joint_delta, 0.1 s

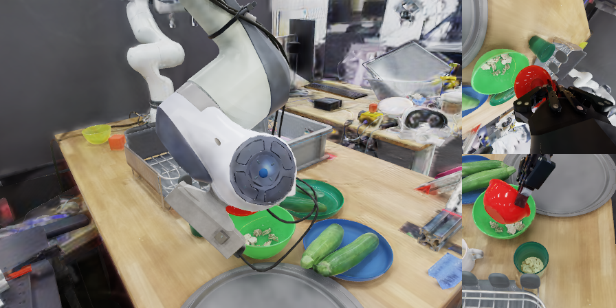R joints -33 23 5 -127 69 117 -97, 532 -63 174, 35 77 -53, -40 64 66, 6. Camera 238 -529 493, 51 75 -42, 81 -58 -5

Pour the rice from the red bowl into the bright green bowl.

R560385495397410617613494
